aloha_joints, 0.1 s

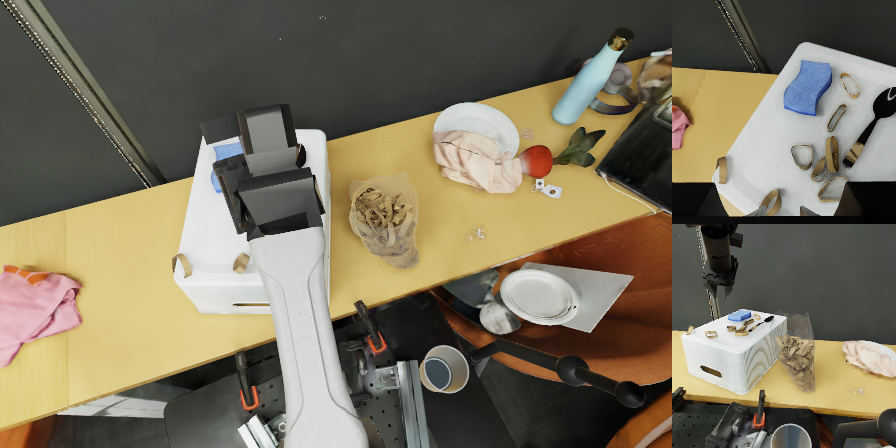R joints 4 111 125 -64 -21 -7, 449 87 301, 56 40 -72, 38 -90 -20, 29. Camera 150 0 827, 45 -7 -89, -15 -99 0
[0.068, 1.939, 2.175, -1.122, -0.368, -0.114, 0.39]

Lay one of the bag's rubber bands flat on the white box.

[0.169, 2.048, 2.177, -1.103, -0.475, -0.009, 0.39]
